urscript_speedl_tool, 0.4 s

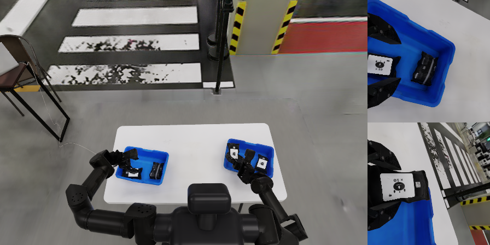R 287 1334 663, -15 59 80, 94 33 -7, 69. L -335 1321 593, 41 89 19, 21 11 -97, 75. Camera 1451, -2 82 57, 100 3 0

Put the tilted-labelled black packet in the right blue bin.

speedl(in_tool([0.015, 0.051, 0.001, -0.04, -0.09, 0.12]), a=5) # right
rq_move(182) # right
speedl(in_tool([-0.111, 0.000, -0.011, -0.25, -0.29, 0.75]), a=5) # left
rq_move(78) # left
